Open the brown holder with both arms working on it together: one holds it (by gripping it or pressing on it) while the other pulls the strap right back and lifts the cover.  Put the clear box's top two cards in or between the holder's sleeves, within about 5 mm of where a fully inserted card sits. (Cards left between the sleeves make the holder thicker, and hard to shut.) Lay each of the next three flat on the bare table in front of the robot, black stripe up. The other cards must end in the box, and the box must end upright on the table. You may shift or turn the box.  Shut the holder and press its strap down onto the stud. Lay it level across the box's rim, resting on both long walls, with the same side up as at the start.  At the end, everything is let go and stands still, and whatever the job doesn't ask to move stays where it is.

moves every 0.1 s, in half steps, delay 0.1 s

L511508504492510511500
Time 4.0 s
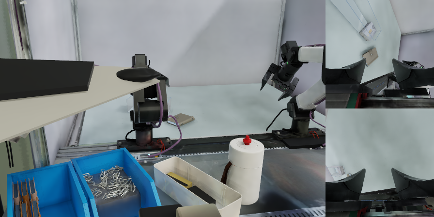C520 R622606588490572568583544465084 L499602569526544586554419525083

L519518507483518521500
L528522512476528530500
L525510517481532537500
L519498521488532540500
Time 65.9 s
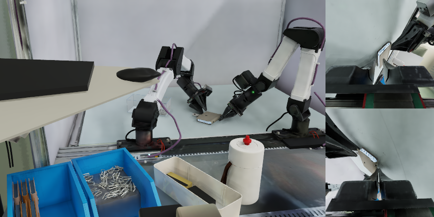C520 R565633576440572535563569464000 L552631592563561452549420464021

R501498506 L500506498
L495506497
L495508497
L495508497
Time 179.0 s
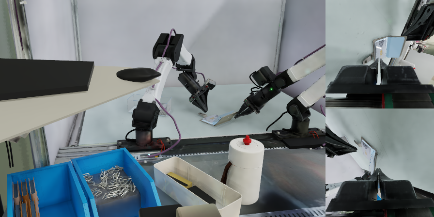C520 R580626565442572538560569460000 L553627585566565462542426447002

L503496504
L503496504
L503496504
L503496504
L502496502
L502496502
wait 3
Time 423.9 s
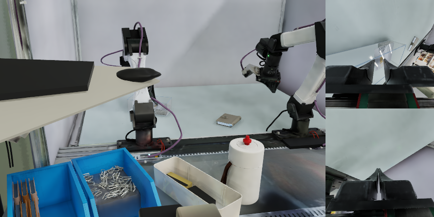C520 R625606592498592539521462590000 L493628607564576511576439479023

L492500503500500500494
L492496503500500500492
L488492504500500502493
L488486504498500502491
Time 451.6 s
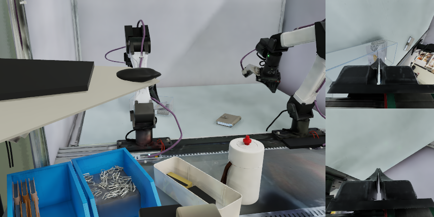C520 R625606592498592539521462590000 L498623606565575511575438478000

hold
L500504500
L500506498
L500506498
L500506498
L500506498
L500506498
L500504498
L500504498
L498504498
L488498502498500500516
L481490505498500500516
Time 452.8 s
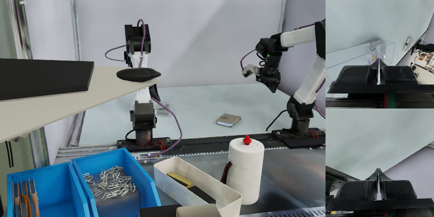C520 R625606592498592539521462590000 L498622607565575512575438477001

L463492509498500502531
L451500513498500502518
L451526507496500501522
L460550502494500501511
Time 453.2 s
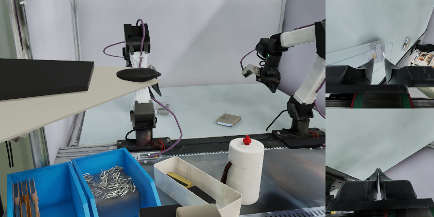C520 R625606592498592539521462590000 L495618609565575514575439476033

L483564492494502501507
L499564490496504501500
L512554486
L518546487
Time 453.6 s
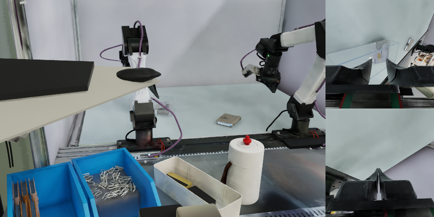C520 R625606592498592539521462590000 L493622609565575513575438479042

L521538491
L521526495
L518516497
L514510496
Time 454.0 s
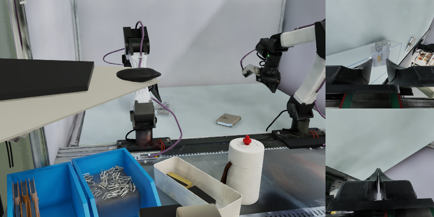C520 R625606592498592539521462590000 L496626607565575511575438478042

L514510496
L515506494
L517506493
L511506494
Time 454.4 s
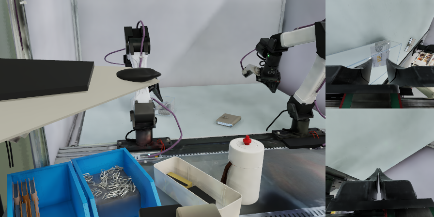C520 R625606592498592539521462590000 L498626607565575512575438478042

L507506495
L503508495
L501508494
L501508494
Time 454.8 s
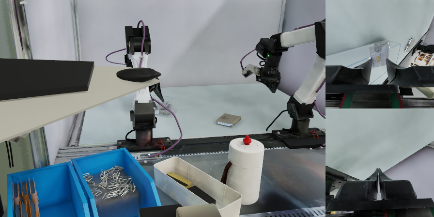C520 R625606592498592539521462590000 L499626607565575512575438478042

L501508494
L501508496
L501506496
L499506496
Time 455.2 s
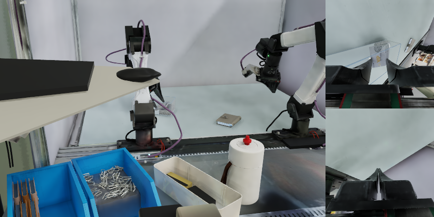C520 R625606592498592539521462590000 L499626607565575513575438477042

L499506496
L499506496
L499506496
L499506496
L499506496
L499506496
L497506496
L497506496
L499504496
L501498496
L504490497
L504482497
L502474500
L500464500
L500454502
L499454504
L499456510
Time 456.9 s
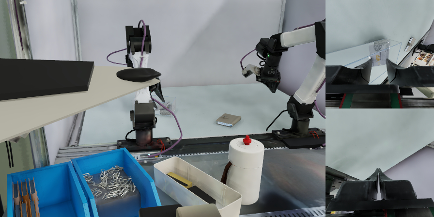C520 R625606592498592539521462590000 L500626605564576510576438479042

L497458521510498499500
L495458523512498498500
L496458525512498498500
L496458525512498498500
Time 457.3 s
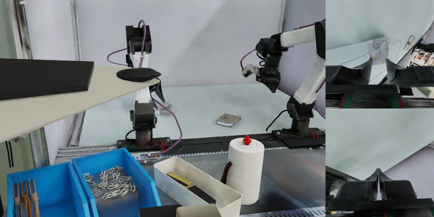C520 R625606592498592539521462590000 L500625603564576508576438480042

L498460525512498498500
L498470516510498497500
L499484506504498497500
L500496502
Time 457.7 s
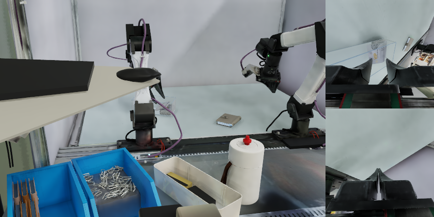C520 R625606592498592539521462590000 L499620607564576512577440477042

hold
L504502501
L504502501
L504504501
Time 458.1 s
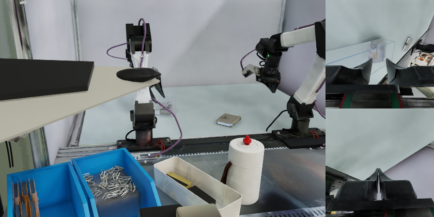C520 R625606592498592539521462590000 L500620606564576512576439478042

L502504502
L500504502
L500504502
L500506500
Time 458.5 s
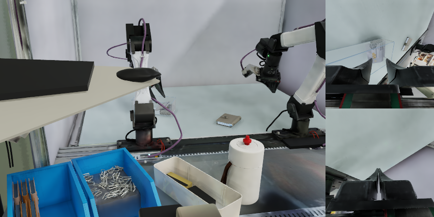C520 R625606592498592539521462590000 L500620606564576512576439478042

L500506500
L500506500
L506502497500500500482
L514498496500500500482
L525504492500500500470
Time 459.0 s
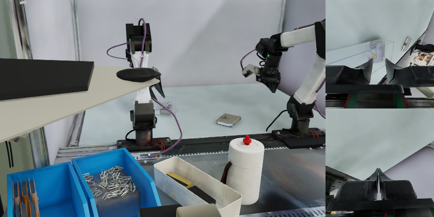C520 R625606592498592539521462590000 L500619606565575512576439478031

L531508489500500500482
L532510487500500500489
L530508487502500500495
L523502493
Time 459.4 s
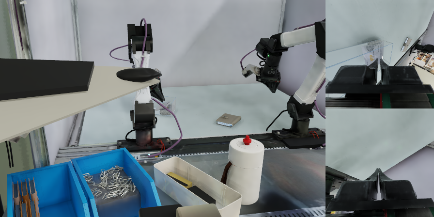C520 R625606592498592539521462590000 L504621605565575510575438479003

L521500493
L521496493
L519494493
L513496494
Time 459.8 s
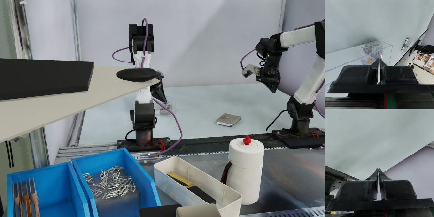C520 R625606592498592539521462590000 L507623604565575510575438480000

L509502495
L505500495
L503498495
L503494495
